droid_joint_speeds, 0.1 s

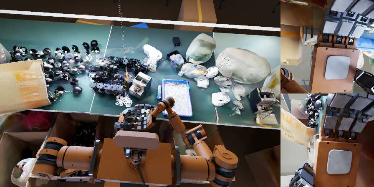R joints 142 -94 -125 -72 38 108 133, 422 43 106, 17 94 30, 76 -32 57, 114, tips -130 -32 146, -226 -161 107, -204 -194 104, -175 -220 94. L joints -79 -79 -30 99 94 -52 -5, 334 21 114, -23 -96 15, 60 -26 -75, 111, tips -132 43 140, -204 168 110, -179 197 109, -150 222 99. Camera -100 -12 1269, 52 2 -86, 8 -100 2

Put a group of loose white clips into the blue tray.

[0.05, -0.01, 0.03, 0.06, 0.06, 0.03, -0.08, 0.00, 0.000, 0.000, 0.000, 0.000, 0.000, 0.000, 0.000, 0.000, 0.000, 0.000, 0.000, 0.000, 0.02, 0.07, 0.02, 0.07, -0.01, 0.02, -0.01, 0.09, 0.000, 0.000, 0.000, 0.000, 0.000, 0.000, 0.000, 0.000, 0.000, 0.000, 0.000, 0.000]
